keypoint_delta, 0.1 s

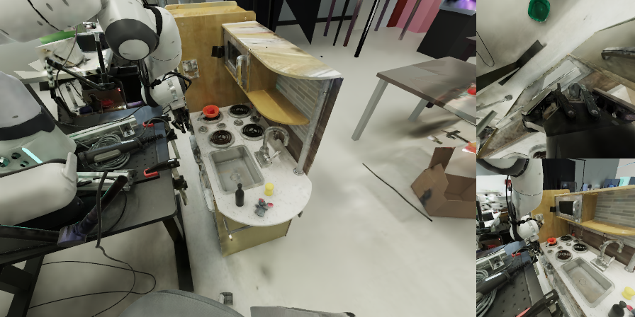R -292 699 924, 12 99 -1, 34 -3 94, 39. Camera 662, 0 71 70, 100 0 0

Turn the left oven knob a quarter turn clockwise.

R499504497497500495501500503
